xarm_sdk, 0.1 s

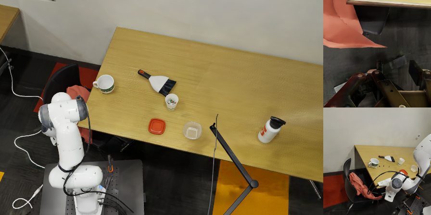R 364 98 5, 10 -37 -92, -33 -89 32, 46. Camera -403 -391 1928, 45 -3 -89, -7 -100 0
arm.set_servo_cartesian([364.4, 98.5, 4.9, 161.1, -12.3, -16.1])
arm.set_gripper_position(449)

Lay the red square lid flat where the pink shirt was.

arm.set_servo_cartesian([358.1, 54.9, 31.8, 163.7, -12.1, -25.2])
arm.set_gripper_position(368)
